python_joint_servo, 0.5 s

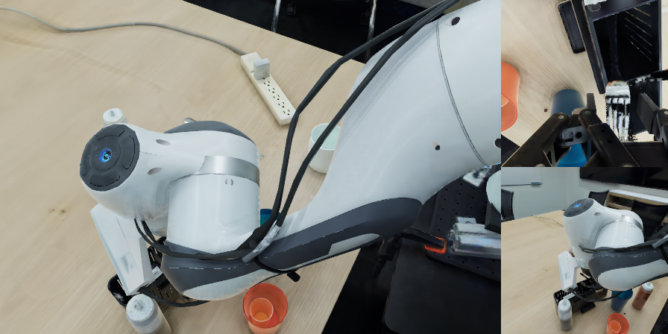R joints 75 49 -44 -100 23 123 149, 516 314 138, -3 -30 -95, 79 -59 16, 45. Camera 302 597 782, 24 -55 -80, -92 -40 0
arm.servo_j([1.305, 0.855, -0.776, -1.754, 0.395, 2.145, 2.604])
arm.gripper.move(0.045)

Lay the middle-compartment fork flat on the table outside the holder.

arm.servo_j([1.310, 0.865, -0.784, -1.775, 0.423, 2.178, 2.557])
